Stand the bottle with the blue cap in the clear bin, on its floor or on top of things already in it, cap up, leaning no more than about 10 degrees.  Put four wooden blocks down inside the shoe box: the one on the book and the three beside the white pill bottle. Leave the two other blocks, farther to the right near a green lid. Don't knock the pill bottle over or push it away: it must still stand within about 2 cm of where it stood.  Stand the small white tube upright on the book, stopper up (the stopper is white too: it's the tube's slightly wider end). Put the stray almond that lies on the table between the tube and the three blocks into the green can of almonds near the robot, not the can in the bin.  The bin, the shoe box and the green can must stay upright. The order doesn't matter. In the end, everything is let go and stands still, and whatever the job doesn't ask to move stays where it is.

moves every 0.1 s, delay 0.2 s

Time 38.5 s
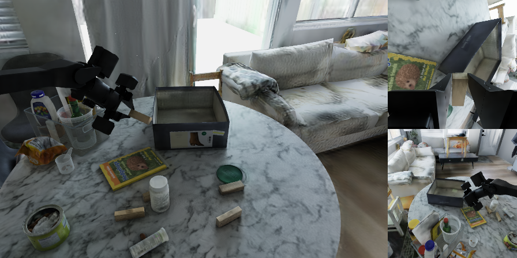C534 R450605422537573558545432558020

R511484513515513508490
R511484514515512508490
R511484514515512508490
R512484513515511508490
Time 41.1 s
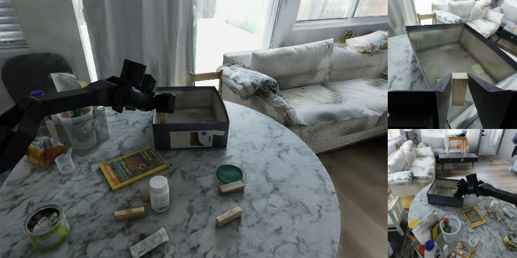C534 R476611440549553569585487449020

R506514500505506507490
R503504500502502503490
hold
hold
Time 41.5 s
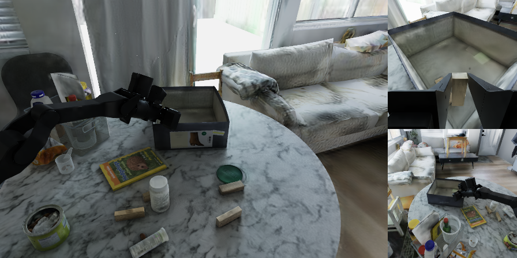C534 R479618440550554568580500441020

hold
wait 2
R500500500500500500517
R500499501500500500517
R497489494500500500516
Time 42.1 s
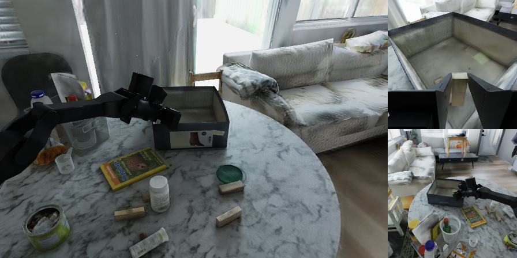C534 R479617440550554568580500440020

R494477487
R490472476494498496500
R487471467488495493500
R488478468487494492500
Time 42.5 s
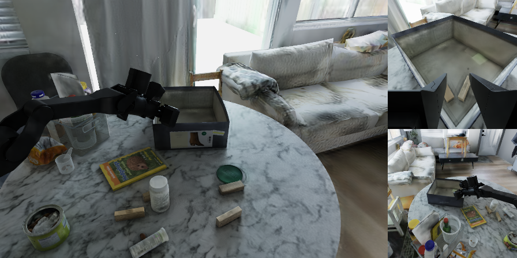C534 R477610436550554568581499441035

R490483474490494494500
R494492486495497497500
R498498496
hold
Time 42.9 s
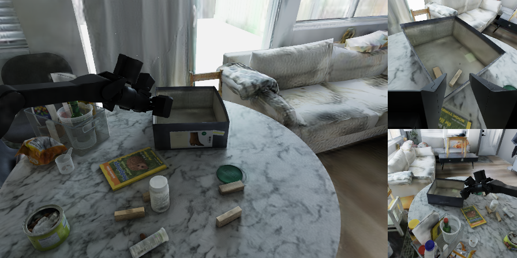C534 R473603425550559564585483449035

hold
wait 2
R500500499499499500500
R500501498498499499500
R501502495496498498500
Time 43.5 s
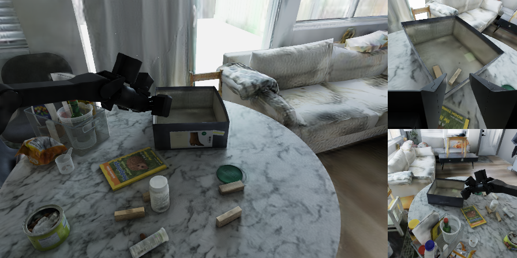C534 R473603426550559564585483450035

R501505493494497497500
R501507491492496495500
R501508488491495494500
R500509486489493494500
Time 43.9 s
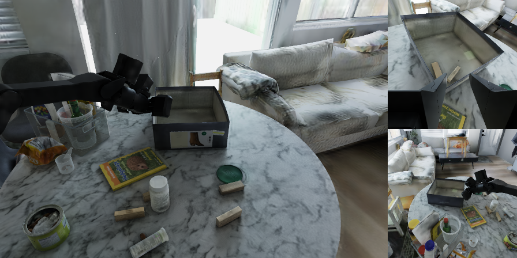C534 R473604424549561562586478454035

R500510484488492494500
R500511483486491493500
R501512481485490493500
R500512479484488493500
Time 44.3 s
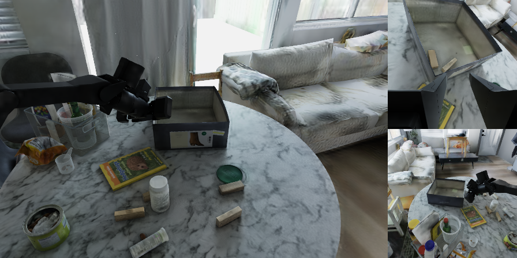C534 R473609417548567557588463469035

R499513477484487493500
R498514475483487493500
R497514475482486493500
R496514474481484493500
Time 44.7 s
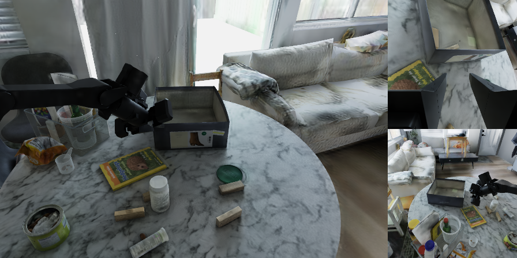C534 R473614408546574550587450494035

R495514473481483493500
R495515471481482494500
R494515471482481495500
R493514471482480496500
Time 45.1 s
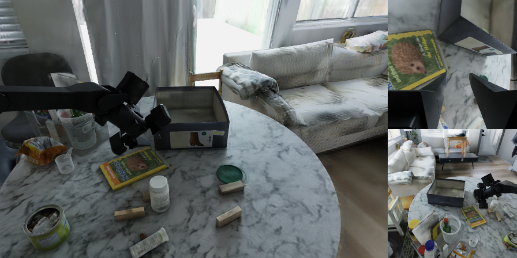C534 R471619399542580542581446523035

R491513470482480496500
R491513470482479497500
R490513470483479498500
R489512471484478499500
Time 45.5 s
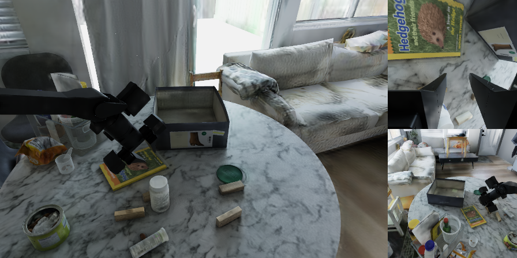C534 R467625385535588532564453560035

R488511471485479499500
R487511472485479500500
R487509473486479500500
R487509473487479501500
